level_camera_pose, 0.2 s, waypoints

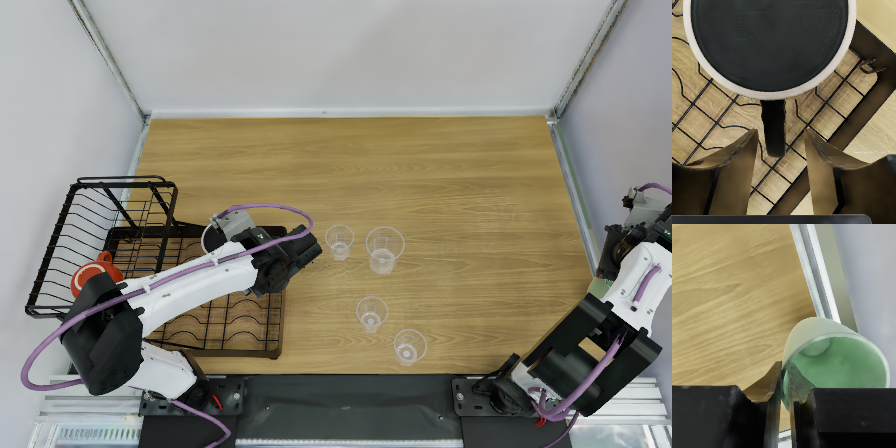R 505 838 380, 19 87 46, 94 -3 -33, 5. L -189 854 401, -46 69 56, 77 0 64, 39. Camera 969, -2 86 51, 100 2 0
R626710345519587546594497467005 L453714350454569556577500564039

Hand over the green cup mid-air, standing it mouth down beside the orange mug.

R609695344499579561596518478000 L455700349465573559579489561080
